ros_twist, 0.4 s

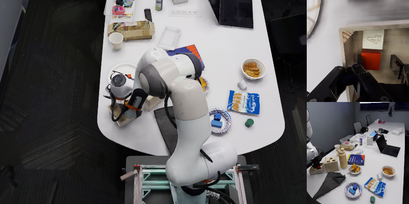R 432 335 32, 9 3 -100, -87 -48 -10, 49. Camera -234 173 1378, 46 -1 -89, 0 -100 1

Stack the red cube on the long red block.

twist: {linear: {x: -0.003, y: -0.001, z: 0.001}, angular: {x: -0.03, y: 0.06, z: 0.00}}
gripper: {position: 0.048}
